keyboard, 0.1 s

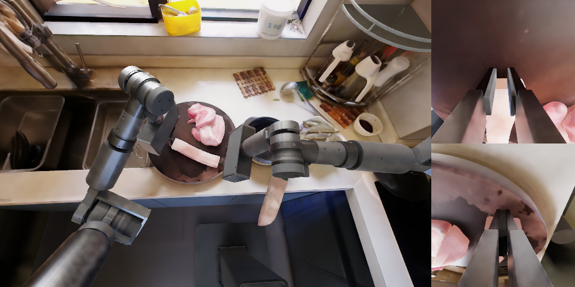R 52 598 191, -34 94 7, -19 1 -98, 0. L -131 598 259, 8 100 -2, 34 0 94, 11. Camera 654, 5 92 40, 100 -5 0

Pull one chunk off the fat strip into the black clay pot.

R> d2 w2 q1 L> d2 s5 q2 x1
